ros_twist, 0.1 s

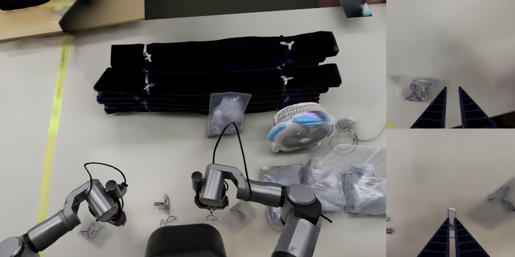R 298 -121 59, 0 -1 -100, -13 -99 1, 9. L 279 259 66, -4 3 -100, -45 -89 -1, 21. Camera 50 -44 1299, 44 -2 -90, -8 -100 -1

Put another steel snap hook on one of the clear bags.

right_twist: {linear: {x: -0.035, y: -0.080, z: 0.003}, angular: {x: 0.04, y: -0.03, z: 0.56}}
right_gripper: {position: 0.000}
left_twist: {linear: {x: 0.042, y: -0.164, z: -0.003}, angular: {x: -0.06, y: -0.02, z: 0.27}}
left_gripper: {position: 0.021}
